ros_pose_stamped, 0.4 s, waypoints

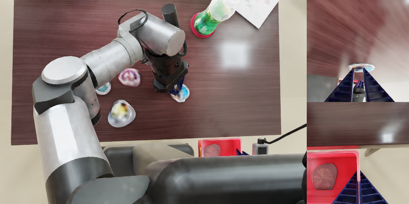R 19 -259 -31, 52 1 -85, 1 -100 0, 5. L 229 -25 13, -38 -37 -85, 69 -72 0, 22. Camera 143 212 865, 6 -18 -98, -2 -98 18
right_pose: {position: {x: 0.0189, y: -0.2592, z: -0.0311}, orientation: {x: -0.963, y: -0.004, z: -0.270, w: 0.003}}
right_gripper: {position: 0.0046}
left_pose: {position: {x: 0.2294, y: -0.0254, z: 0.0131}, orientation: {x: 0.892, y: 0.357, z: -0.256, w: 0.103}}
left_gripper: {position: 0.0218}

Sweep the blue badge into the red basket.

right_pose: {position: {x: 0.0189, y: -0.2593, z: -0.0311}, orientation: {x: -0.963, y: -0.003, z: -0.270, w: 0.003}}
right_gripper: {position: 0.0000}
left_pose: {position: {x: 0.2140, y: -0.0400, z: 0.0123}, orientation: {x: 0.896, y: 0.348, z: -0.257, w: 0.101}}
left_gripper: {position: 0.0219}
